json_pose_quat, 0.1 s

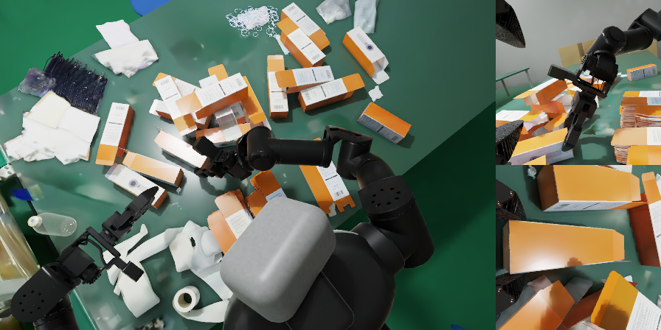R 500 -28 41, 58 27 -77, 42 -91 0, 60. L 416 129 281, 26 -92 -31, 15 35 -92, 92. Camera 133 29 1091, 23 -17 -96, -59 -81 0
{"right": {"position": [0.500, -0.028, 0.041], "rotation": [0.072, -0.919, -0.200, -0.331], "gripper": 0.060}, "left": {"position": [0.416, 0.129, 0.281], "rotation": [0.151, -0.013, 0.809, -0.568], "gripper": 0.092}}

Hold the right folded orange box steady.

{"right": {"position": [0.501, -0.027, 0.063], "rotation": [0.093, -0.907, -0.247, -0.328], "gripper": 0.046}}
